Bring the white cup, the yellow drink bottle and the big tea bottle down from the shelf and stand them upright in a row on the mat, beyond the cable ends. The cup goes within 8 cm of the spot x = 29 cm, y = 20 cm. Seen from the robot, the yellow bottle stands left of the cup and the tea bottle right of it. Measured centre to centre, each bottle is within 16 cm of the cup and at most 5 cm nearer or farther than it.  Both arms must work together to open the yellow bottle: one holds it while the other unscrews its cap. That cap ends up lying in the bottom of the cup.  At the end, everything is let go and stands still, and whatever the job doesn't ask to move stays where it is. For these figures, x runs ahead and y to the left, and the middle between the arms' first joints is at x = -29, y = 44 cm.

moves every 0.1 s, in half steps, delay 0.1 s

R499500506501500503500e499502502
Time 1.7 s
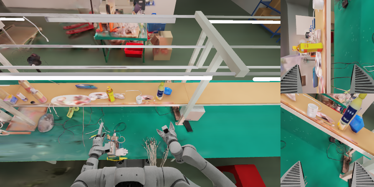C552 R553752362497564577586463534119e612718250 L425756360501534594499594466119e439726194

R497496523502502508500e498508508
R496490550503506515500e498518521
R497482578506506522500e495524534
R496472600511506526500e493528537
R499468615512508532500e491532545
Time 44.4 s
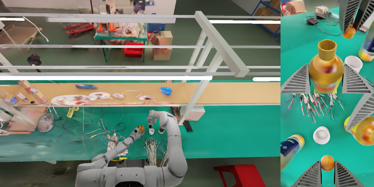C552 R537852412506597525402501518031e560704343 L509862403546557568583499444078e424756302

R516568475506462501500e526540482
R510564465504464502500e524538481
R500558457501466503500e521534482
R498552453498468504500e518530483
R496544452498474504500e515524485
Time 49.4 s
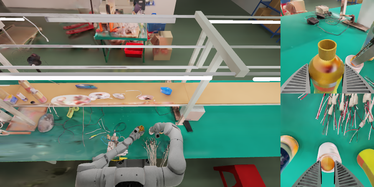C552 R540878401489595530404498473031e568725332 L509864404546557568583499444078e425755303

R496504500
R496502498
R496502498
R496502498
R496500498
hold
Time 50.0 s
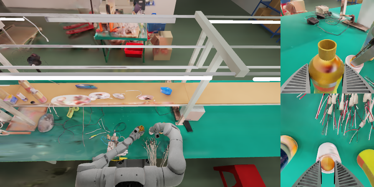C552 R540878401489595530404498472031e567726332 L509864404546557568583499444078e425755303

hold
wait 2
R500498504
R499496506 L500502500
R498498504501500498514 L500502500500498500527
R498498504503500499505 L500500500500498500527
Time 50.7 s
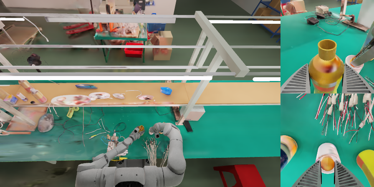C552 R540878401490595529404498472032e567726332 L509864404546557568583499444083e425755303

R498498504 L498502499500500500515
R500498504
R500498504
R503498504
R503498504
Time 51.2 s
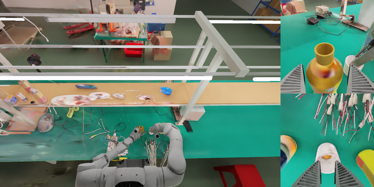C552 R539878401490595530404498472034e568725332 L509864404546557568583499444103e424755302

R503480506 L490482485
R505462507 L481464472
R513438493 L465448451
R518420476 L455434437
R518410471 L450430428
R516408475 L450430428
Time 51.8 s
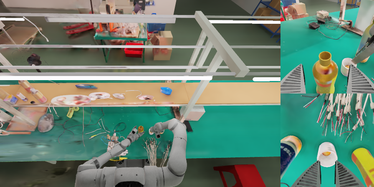C552 R541866396490595529404498471034e576712335 L503849395546555569583500444103e407755293

R514426483 L461446442
R510444490e541460483 L470464454
R506472497e528486486 L485486474
R507492495 L495500488
R505500496 L497504496
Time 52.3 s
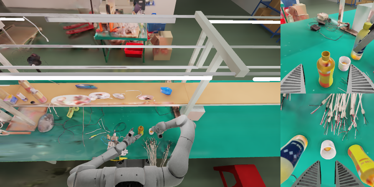C552 R543853392489595531404498472034e585699334 L496838385546556569583500444103e393751284

L499502497
hold
hold
hold
hold
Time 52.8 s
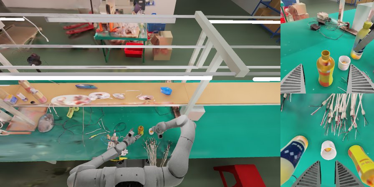C552 R543853392490595530404499472034e585699334 L496839385546556568583500444103e393751284

hold
hold
hold
hold
hold
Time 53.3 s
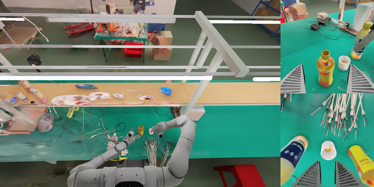C552 R544853392490595530404499472034e585699334 L496839385546557568583500444103e393751284

hold
hold
hold
hold
hold
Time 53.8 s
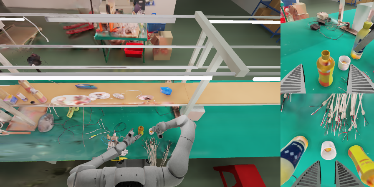C552 R544853392490595530404499472034e585699334 L496839385546557568583500444103e393751284

done
